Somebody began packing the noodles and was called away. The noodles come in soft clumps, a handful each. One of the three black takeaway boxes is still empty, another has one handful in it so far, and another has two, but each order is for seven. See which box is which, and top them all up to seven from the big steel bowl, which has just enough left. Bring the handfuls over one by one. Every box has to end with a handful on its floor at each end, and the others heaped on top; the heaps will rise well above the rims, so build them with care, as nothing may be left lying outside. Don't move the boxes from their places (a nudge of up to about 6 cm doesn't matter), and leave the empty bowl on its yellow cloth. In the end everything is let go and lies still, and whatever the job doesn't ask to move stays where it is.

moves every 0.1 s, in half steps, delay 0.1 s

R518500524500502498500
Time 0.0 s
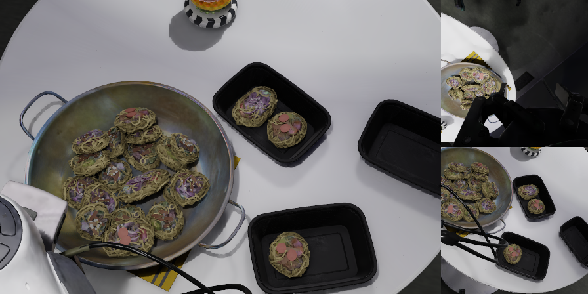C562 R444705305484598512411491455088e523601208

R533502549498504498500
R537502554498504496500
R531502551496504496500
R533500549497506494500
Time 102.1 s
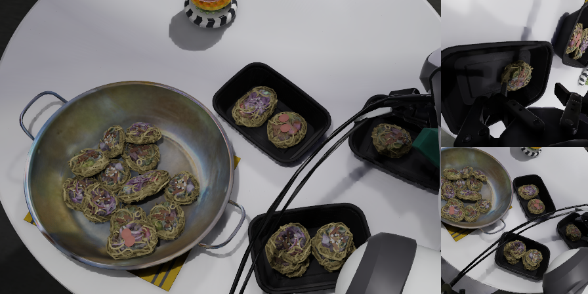C562 R577762398456583534425446537086e554650285

R502414484494504499500
R490404481488510497500
R460430478486512495500
R438466478486512495500
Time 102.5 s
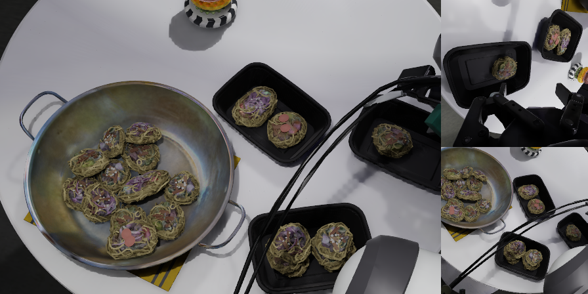C562 R577744395458585531426448543088e550639280

R434496478488512495500
R439496482489514493500
R438490480487514493500
R434496480487514491500
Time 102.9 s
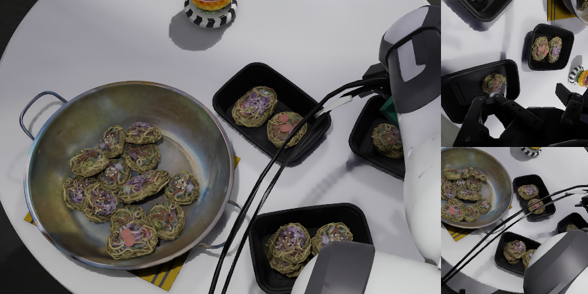C562 R565741392463589528429454553088e542631278

R461502488493510493500
R463502486493510493500
R456500482488514495500
R429498481487516491500
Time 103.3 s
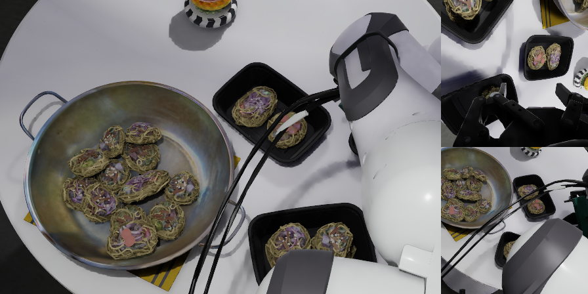C562 R553741389470592523432462563088e533625275

R425494485487518489500
R438498480487520489500
R444498481487518491500
R437498482489518489500
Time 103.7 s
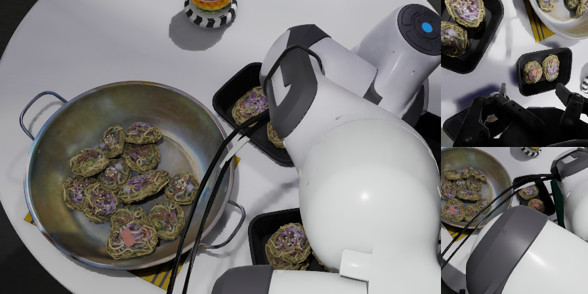C562 R538740385478596517439473575088e524622273

R437498482489518489500
R449498485491514491500
R449498485491514491500
R447498485491516491500
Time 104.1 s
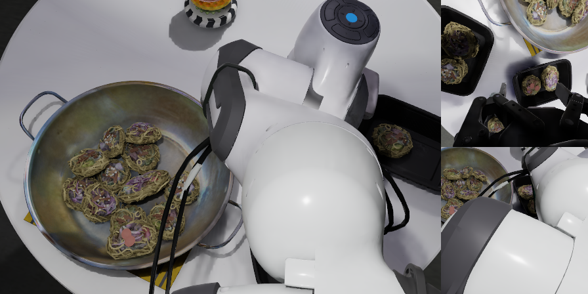C562 R525740382486598512447483583088e517619271

R457496488493512491500
R457496488495510493500
R461498484493514493500
R439498484493514491500
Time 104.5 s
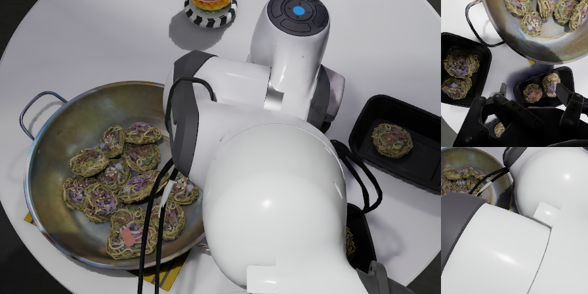C562 R515740380492599507454490588088e512619270

R437496486493512489500
R455498488495512491500
R461496488497510494500
R459498490496508496500
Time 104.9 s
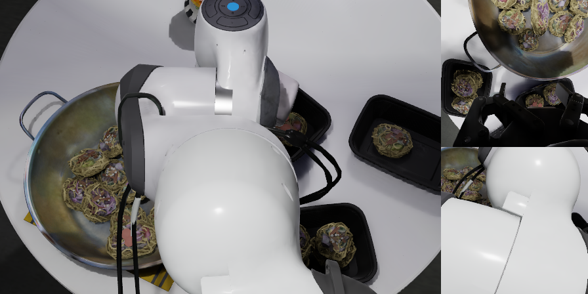C562 R504739377498600504461496592088e506619269

R459498488496508496500
R467496493496506496500
R471498493498506496500
R480498496
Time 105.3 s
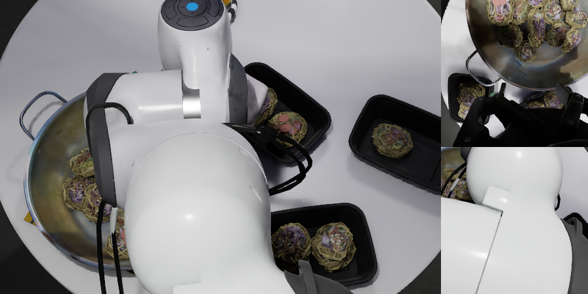C562 R495739374501600501467499594088e503619268

R486500497498502498500
R488500497
R484498498498502498500
R486498499
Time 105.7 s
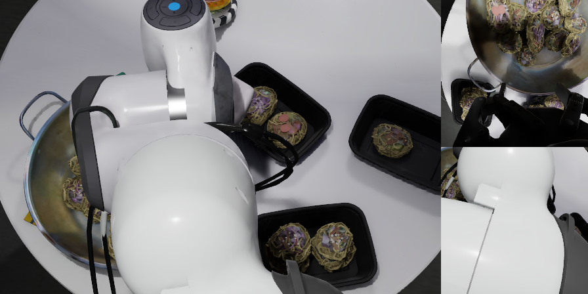C562 R492739373502600500468500595088e501619268

R490500499500502498500
R490500499
R486500499500502498500
R488500499
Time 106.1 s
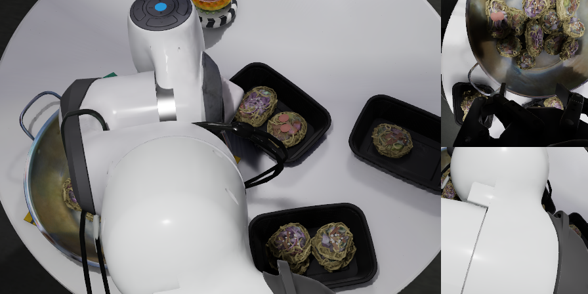C562 R489739373503600500469501595088e500619267

R496500500
hold
hold
hold
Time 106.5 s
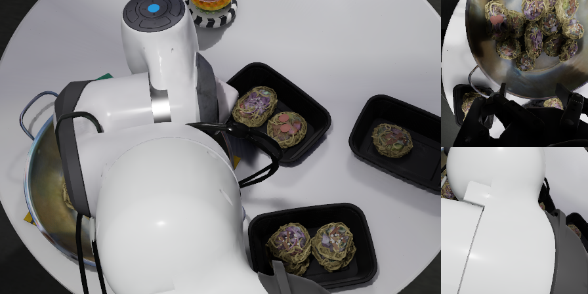C562 R487739373503600500470501595088e500619267

hold
R485508485498486500500
R471518467498470500500
R464522460498464502500
R473516467500464502500
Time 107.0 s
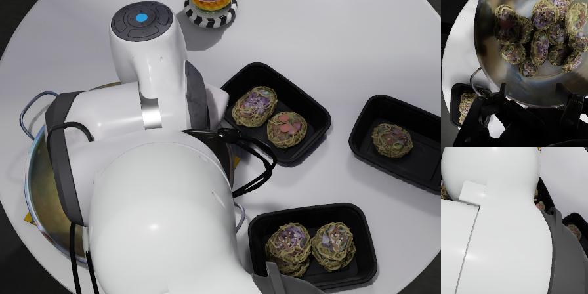C562 R483741369504600499456503590088e499618266

R482512476500464502500
R480514476500464502500
R478514474500464502500
R480512476500464502500
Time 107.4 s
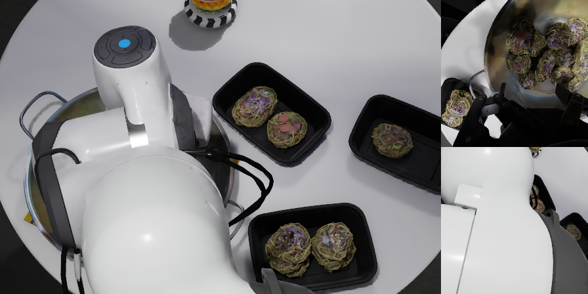C562 R478745363503600499433503575088e499617264

R482510478500464502500
R482512476500464504500
R480512476500464504500
R478512476500464502500
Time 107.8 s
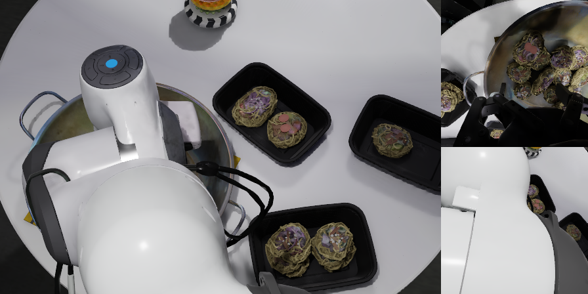C562 R474747358502600499416503554088e499616263

R478514476500464502500
R478516476502464502500
R482524476502464504500
R482528476500464502500
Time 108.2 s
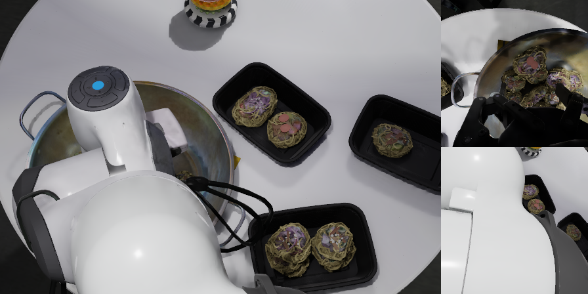C562 R469751353501600499404502529088e499616263

R484536480500472502500
R487542489500480502500
R494542495502490502500
R498536500
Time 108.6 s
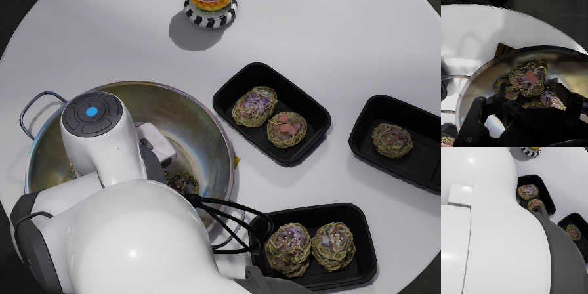C562 R467758349501600499401501511088e498618265

R498520500
R498516498
R500516500
R500520500
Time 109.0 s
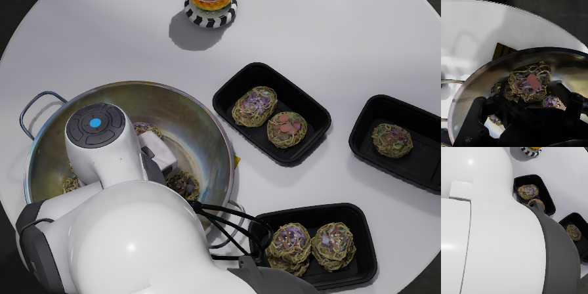C562 R467763349501600499401501510088e497620268

R500516502
R498510502
R498510502
R498516500
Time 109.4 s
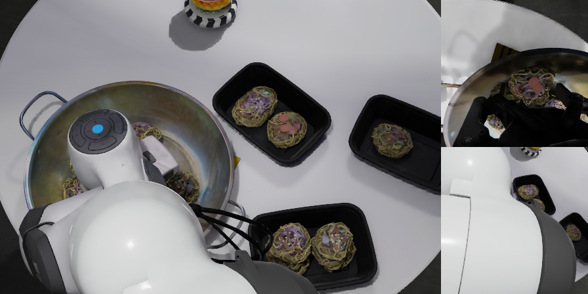C562 R467766349501600499401501510088e497622269

R498516502
R498508502
hold
hold
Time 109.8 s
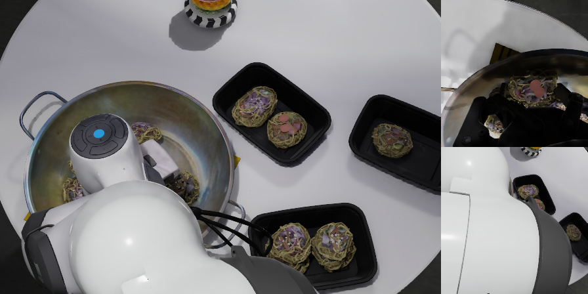C562 R467768349501600499401501510088e496623270

hold
hold
hold
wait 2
R500500500500500500460
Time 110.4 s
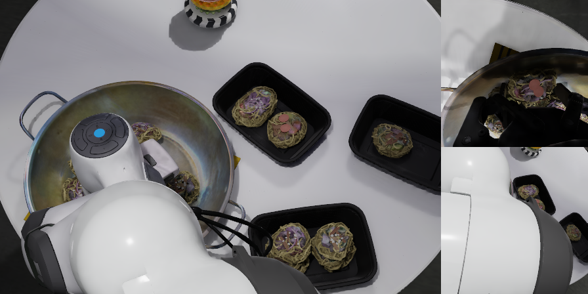C562 R466768349500600499401500510088e496623270

R500500500500500500460
R500500500500500500460
R500502498500500500460
R500502498500500500460
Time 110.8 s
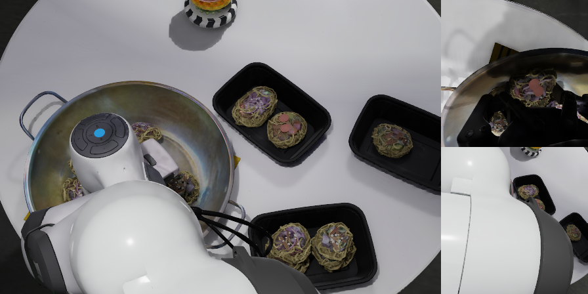C562 R466768349500600499401500510074e496623270

R500502498500500500460
R500498498498500500460
R500496500
R500486500
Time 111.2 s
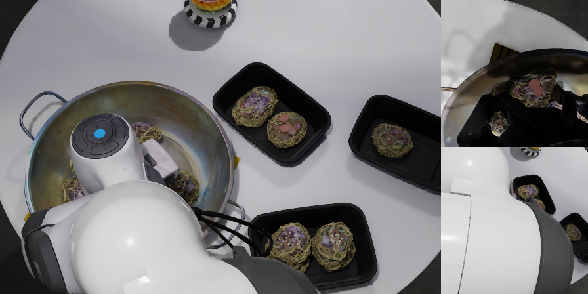C562 R466768349500600499401500510074e497622270

R500476500
R500462500
R500456500
R506444499
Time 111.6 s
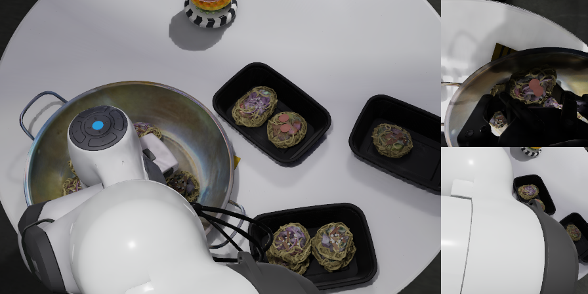C562 R466763349500600499401500510074e498620268

R512436499
R536422497
R557418497
R571418497500498498490
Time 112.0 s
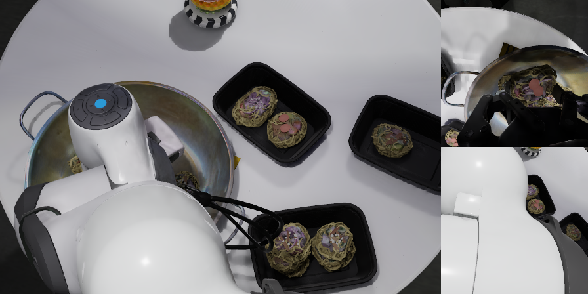C562 R469752349500600499401500510074e501615262

R571422497
R538456498
R512486499
R494506501
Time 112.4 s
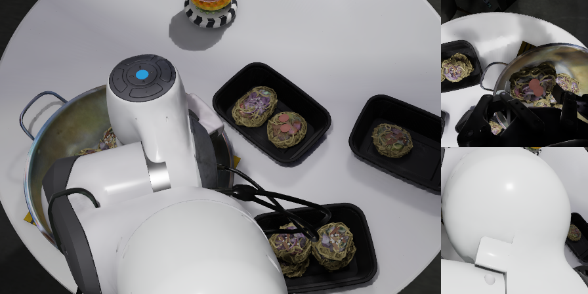C562 R482737348500600499400500510074e508608252

R498500504
R502492504
R502494502
hold
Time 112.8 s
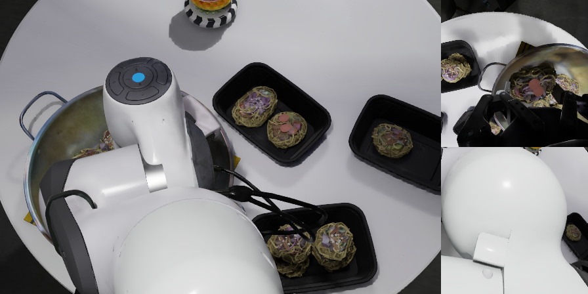C562 R481738348500600499400500509074e507609253

hold
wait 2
R530500499
R560500498
R563500496
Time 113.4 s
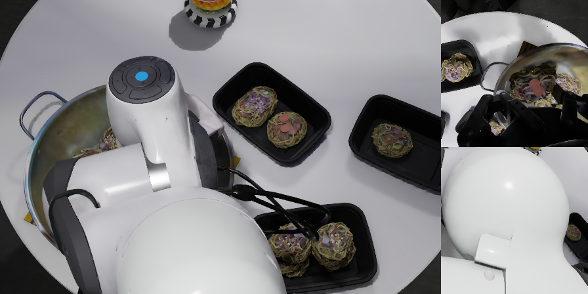C562 R485738348501600498400501510074e508608252

R557498497500498500490
R553500497498498498490
R569502496
R573500497
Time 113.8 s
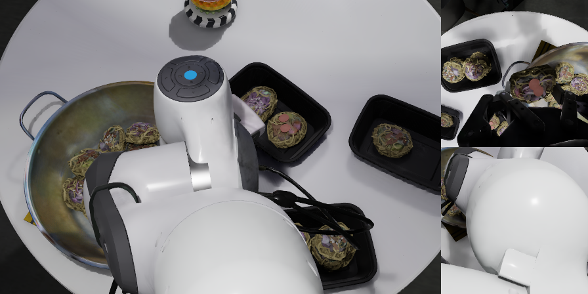C562 R498738348502600498400502509074e511607251

R567500494498500498490
R553500497
R555500497
R560500498498498498490
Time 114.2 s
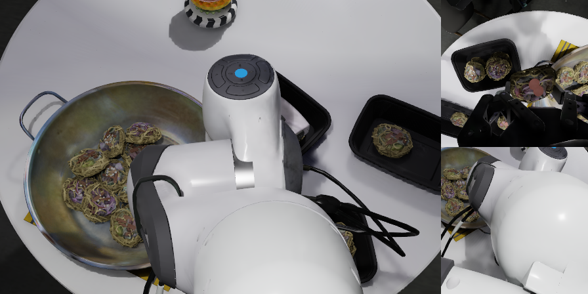C562 R511738348504600496401504510074e514607251

R549500497
R544500498
R544500498
R564506498498500500490
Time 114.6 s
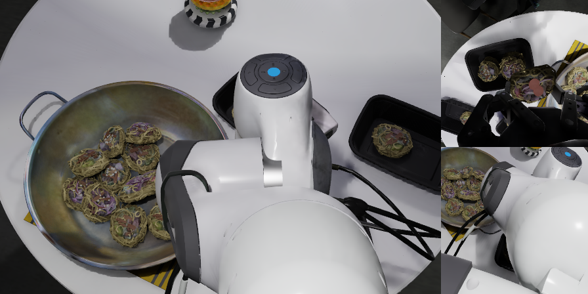C562 R520738347505600496401505509074e516607251

R560514498
R540526500
R536532501500500498490
R528536501
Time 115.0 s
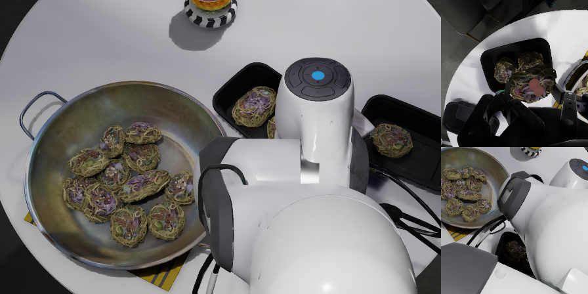C562 R533741346506600494401506509074e518608253

R520538500
R512538501
R508536501
R502522502
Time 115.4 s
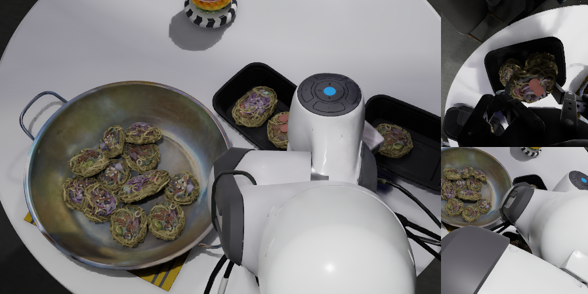C562 R538749346507600494401507509073e519610258

R500516502
R500516500
R500522500
R498518502
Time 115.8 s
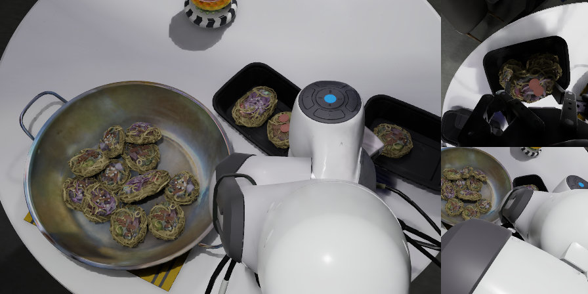C562 R538752346507600494401507509073e519612260

R498512502
R500510502
R500516502
R498518502
